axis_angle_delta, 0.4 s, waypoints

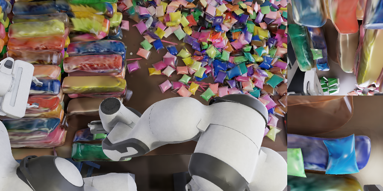R 248 195 117, -10 8 -99, 7 -99 -9, 71. L 342 450 356, 0 -55 -84, 100 -2 1, 69. Camera 47 54 1066, 37 1 -93, -2 -100 -2

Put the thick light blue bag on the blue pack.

right position: 1.5 1.3 3.1; rotation: -0.19 0.97 0.17 0.4; gripper: 7.0
left position: 0.0 0.0 0.0; gripper: 6.9
